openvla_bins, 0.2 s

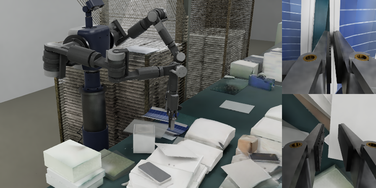R 167 176 1688, 0 94 35, 24 34 -91, 18. L 171 93 2009, -22 97 -7, -42 -16 -89, 4. Camera 951, 0 -94 -34

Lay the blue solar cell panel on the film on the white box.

128 128 128 128 128 128 66 122 128 119 127 127 128 0
